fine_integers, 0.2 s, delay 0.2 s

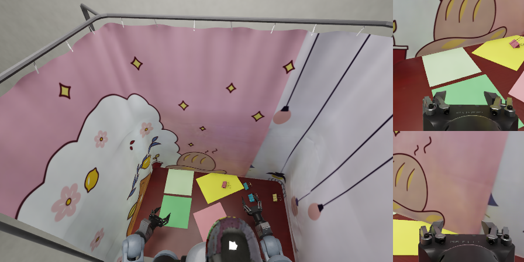R 430 -206 160, 96 23 -15, 26 -96 14, 71. L 327 306 137, 75 -31 -58, -41 -91 -5, 73. Camera -64 76 1301, 67 4 -74, 4 -100 -2
43015,-20554,16029,-22985,-4477,-20035,7126,32708,30627,13659,26029,-5962,13522,7259

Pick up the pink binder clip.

43000,-19772,15073,-21867,-7388,-20697,6950,36228,25761,12967,25056,-8309,12813,7181
